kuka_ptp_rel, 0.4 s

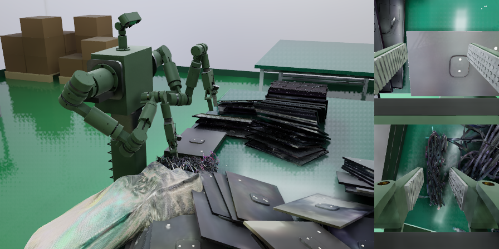R joints 141 -107 8 92 41 -107 -102, 281 -19 26, 16 6 -99, 32 -95 0, 37. L joints -124 -121 116 -124 38 154 -2, 379 315 213, 21 0 -98, 0 -100 0, 82. Camera 944 -1676 871, -32 88 -34, 94 34 0

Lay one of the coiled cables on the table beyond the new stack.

R: PTP_REL {A1 -0.20, A2 0.12, A3 -0.18, A4 -0.08, A5 -0.21, A6 0.32, A7 0.05}
R: GRIP(29.3)
L: GRIP(85.0)
